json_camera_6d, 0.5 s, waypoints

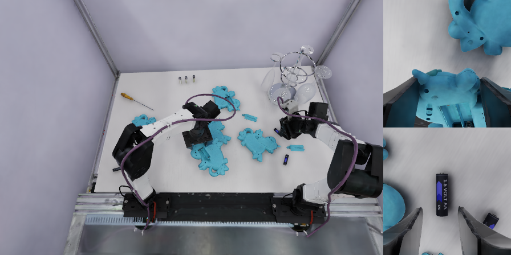R 419 12 974, -35 -11 93, 82 -52 25, 36. L 26 73 928, -3 30 95, 95 -28 12, 60. Camera 934, -6 -49 -87
{"right": {"position": [0.419, 0.012, 0.974], "rotation": [-0.461, -0.845, -0.271, 0.816, -0.524, 0.246], "gripper": 0.036}, "left": {"position": [0.026, 0.073, 0.928], "rotation": [-0.305, -0.911, 0.276, 0.952, -0.282, 0.122], "gripper": 0.060}}

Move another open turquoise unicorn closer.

{"right": {"position": [0.419, 0.012, 0.974], "rotation": [-0.461, -0.845, -0.271, 0.816, -0.524, 0.246], "gripper": 0.036}, "left": {"position": [0.105, 0.090, 0.940], "rotation": [-0.335, -0.905, 0.263, 0.942, -0.314, 0.122], "gripper": 0.020}}
